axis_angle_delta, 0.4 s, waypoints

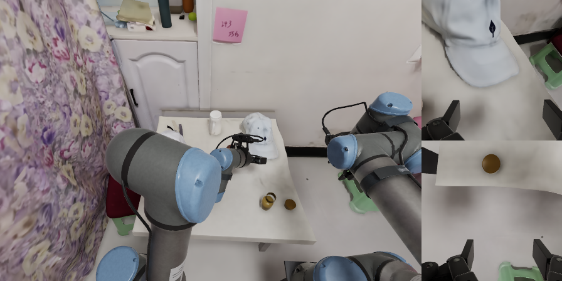R 332 -387 245, 1 0 -100, 98 20 1, 65. L 472 -128 108, 53 -53 -66, -42 -84 34, 87. Camera -95 45 896, 64 3 -77, 5 -100 0

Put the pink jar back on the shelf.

right position: 0.0 -0.1 -0.1; rotation: -0.15 0.95 0.26 0.4; gripper: 6.6
left position: 1.9 3.1 -6.0; rotation: 0.35 0.30 0.89 30.3; gripper: 8.8
